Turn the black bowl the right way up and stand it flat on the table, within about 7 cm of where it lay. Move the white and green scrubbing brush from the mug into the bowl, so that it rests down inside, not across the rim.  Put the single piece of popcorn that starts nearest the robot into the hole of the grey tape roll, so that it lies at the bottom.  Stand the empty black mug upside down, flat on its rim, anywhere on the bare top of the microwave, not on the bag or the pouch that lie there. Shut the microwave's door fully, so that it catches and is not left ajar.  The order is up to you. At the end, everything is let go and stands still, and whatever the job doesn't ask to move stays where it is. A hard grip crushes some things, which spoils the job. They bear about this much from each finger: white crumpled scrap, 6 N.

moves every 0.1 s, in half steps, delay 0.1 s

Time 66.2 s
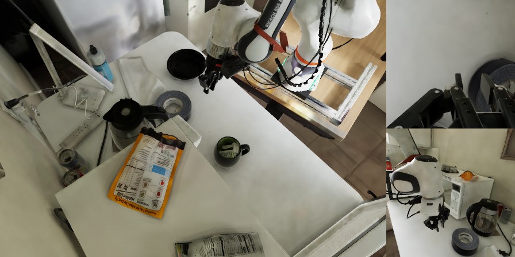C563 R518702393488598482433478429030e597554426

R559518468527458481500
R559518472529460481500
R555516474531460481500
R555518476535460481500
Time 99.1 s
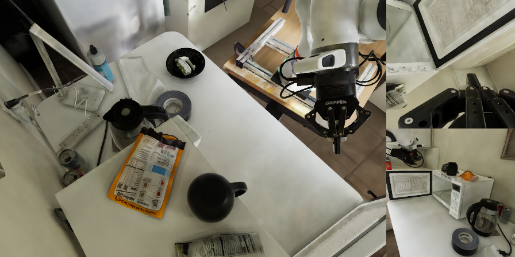C563 R584630299510558419592463485000e645562440

R560514462528504505500
R570518455532506505500
R556516460526504505500
R554520456528506507500e512496458
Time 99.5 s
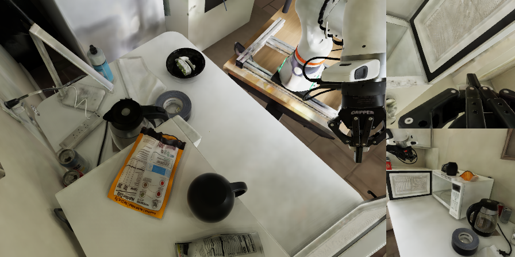C563 R595632295508568427591466478000e648563439

R552524454530508507500
R560526446532510507500
R548522452526508505500
R550522450526508505500
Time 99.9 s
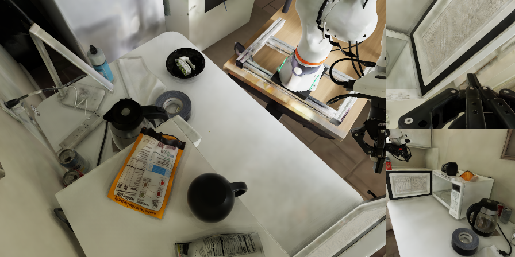C563 R605634289503577436591471470000e651563435

R552524450530510505500
R564528447534512505500
R552522454528510503500
R554522452528510503500
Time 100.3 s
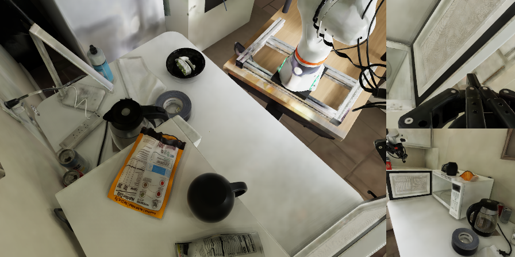C563 R614637283498584445589477461000e655565428

R556522452530512503500
R564524449534514503500
R550520456530512503500
R552518454530512503500
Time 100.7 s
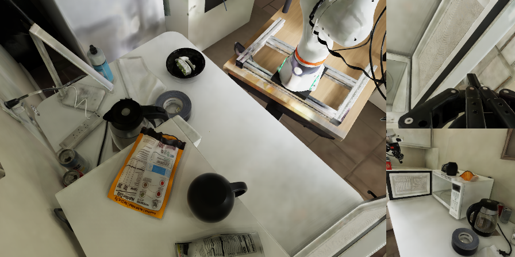C563 R624640277493590456586483453000e658567420

R552518452532514503500
R556518448534516503500e496512402
R544514456528512503500e494508414
R536514457526510501500
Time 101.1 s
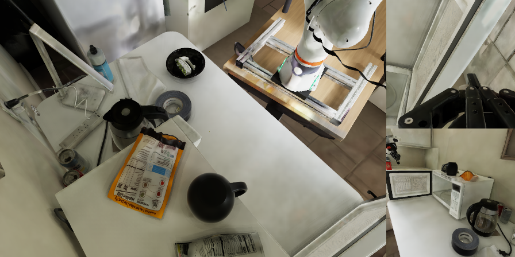C563 R633643272489594468583491444000e661569410

R528514463522508497500
R521512467522506497500
R517510471520504497500
R515506475518504499500
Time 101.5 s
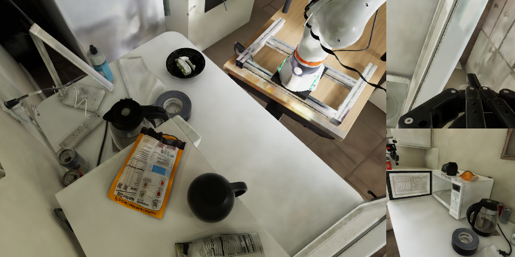C563 R638646267490597476580494440000e661571402

R511504478516502501500
R509502482514502501500
R507502484514502503500
R505502484514502503500
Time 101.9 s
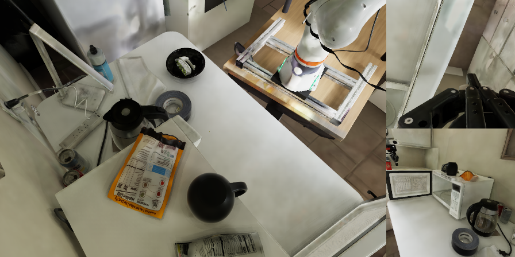C563 R641648265491598481579495439000e660572396

R503502484512502502500
R497500486510502504500
R492500490508502506500
R490498494508500506500
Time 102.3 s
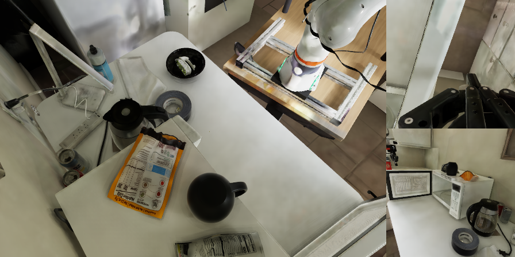C563 R643648263492598484578496438000e659573393

R490498496508500506500
R490498496506500506500
R488496496506500504500
R490496496504500504500
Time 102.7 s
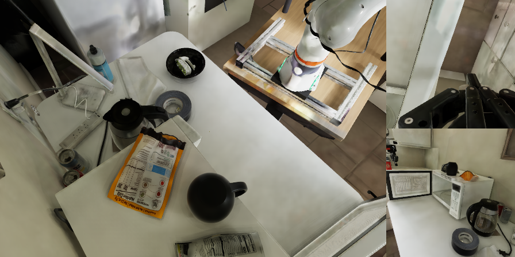C563 R642648263491598485578498437000e660574392

R492498496
R496498498
hold
hold
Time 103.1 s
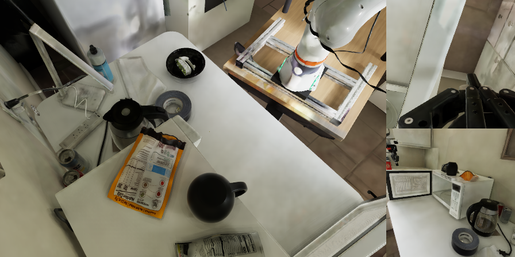C563 R641648263490599487578500437000e659574391

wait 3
R500530504
R500558506
R498586510
R494602508
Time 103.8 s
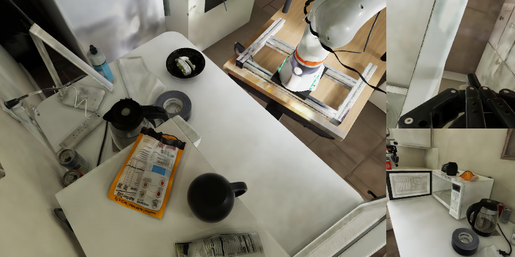C563 R642653264489599488578501438000e660575391

R485588517
R479566527
R474538539
R476520551494498496500
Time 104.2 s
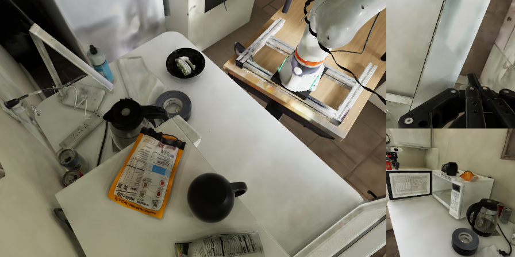C563 R639664267487599489577503436000e663576392

R473508565492498496500
R471508579494500496500
R464508591492500496500
R458510596492502496500
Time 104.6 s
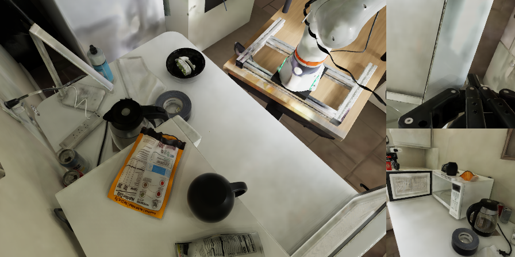C563 R634663275484598487575504434000e664575399

R462514589494502496500
R456516588494502496500
R448518586494502498500
R444518584494502498500
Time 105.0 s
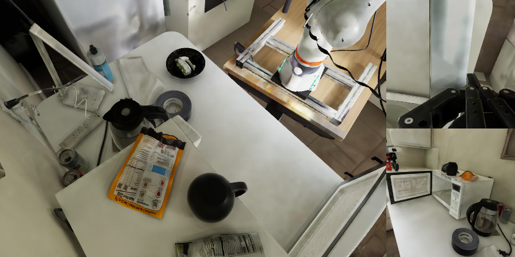C563 R628663286482597486573503432000e664572409

R436518583494502498500
R430518583492502500500
R431516579492502502500
R425516577492502504500
